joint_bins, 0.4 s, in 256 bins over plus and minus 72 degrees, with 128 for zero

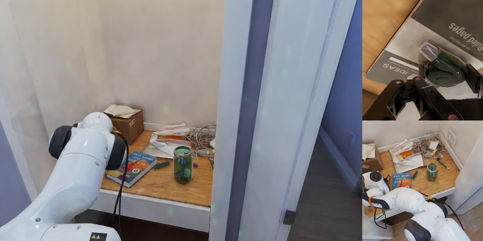R joints 37 72 23 -60 -6 155 -35, 524 701 26, 9 52 -85, -98 19 1, 57. Camera -78 -345 761, 74 52 -43, 58 -82 0

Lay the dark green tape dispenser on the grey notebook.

128 128 129 128 127 128 129 49
